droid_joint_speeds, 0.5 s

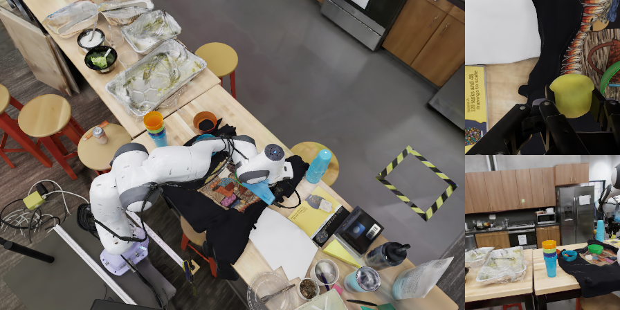R joints -23 14 -12 -108 2 123 -35, 513 -346 149, 0 -2 -100, 1 100 -2, 38. Camera 19 -553 1449, 36 29 -89, 64 -77 1

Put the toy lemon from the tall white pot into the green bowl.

[0.15, -0.05, 0.06, -0.13, 0.01, 0.06, 0.49, 0.57]
